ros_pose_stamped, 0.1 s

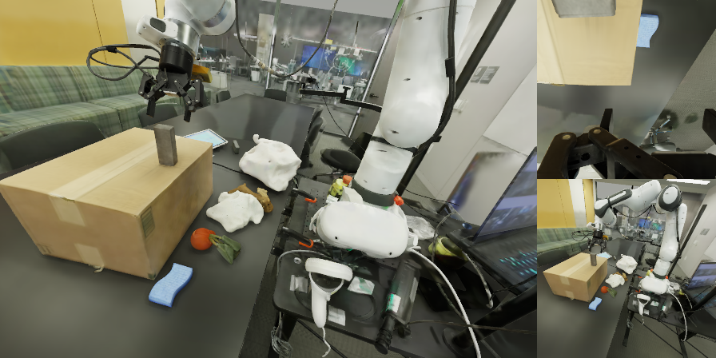R 553 159 443, -14 51 -85, -97 -22 3, 88. Camera 193 564 614, 17 -83 -53, -95 -29 15
pose: {position: {x: 0.5530, y: 0.1593, z: 0.4433}, orientation: {x: -0.750, y: 0.602, z: 0.223, w: 0.161}}
gripper: {position: 0.0879}

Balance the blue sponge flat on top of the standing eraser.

pose: {position: {x: 0.4938, y: 0.2172, z: 0.4190}, orientation: {x: -0.765, y: 0.628, z: 0.118, w: 0.081}}
gripper: {position: 0.0880}
